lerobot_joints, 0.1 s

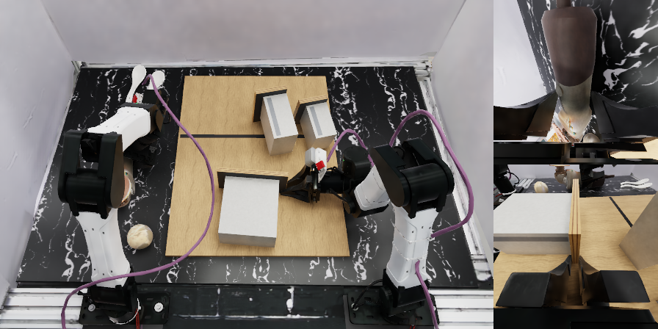R joints 16 118 32 64 -70 -19, 299 -73 28, 8 99 -13, 100 -8 0, 13. L joints -6 115 78 -44 -38 -2, 374 364 40, 20 60 -78, 7 -80 -60, 72. Camera -185 28 953, 51 0 -86, 0 -100 0
{"right_j1.pos": 15.8, "right_j2.pos": 117.7, "right_j3.pos": 31.7, "right_j4.pos": 64.5, "right_j5.pos": -69.8, "right_j6.pos": -19.0, "right_grip.pos": 14, "left_j1.pos": -6.4, "left_j2.pos": 115.4, "left_j3.pos": 78.3, "left_j4.pos": -44.0, "left_j5.pos": -38.0, "left_j6.pos": -2.5, "left_grip.pos": 79}

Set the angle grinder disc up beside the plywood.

{"right_j1.pos": 15.8, "right_j2.pos": 117.7, "right_j3.pos": 31.7, "right_j4.pos": 64.5, "right_j5.pos": -69.8, "right_j6.pos": -19.0, "right_grip.pos": 0, "left_j1.pos": -10.3, "left_j2.pos": 119.3, "left_j3.pos": 80.1, "left_j4.pos": -47.3, "left_j5.pos": -48.3, "left_j6.pos": -9.0, "left_grip.pos": 33}
